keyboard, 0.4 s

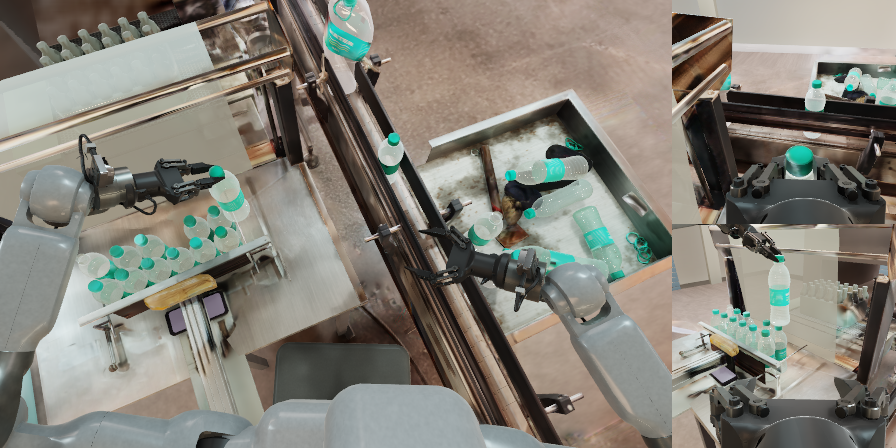R 168 839 272, -84 40 36, 40 0 92, 89. L -250 766 416, 75 49 45, 52 -1 -86, 30. Camera 1228, 0 93 37, 100 0 0

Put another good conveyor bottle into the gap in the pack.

R> w1 L> a98 f10 s17 q6 x30
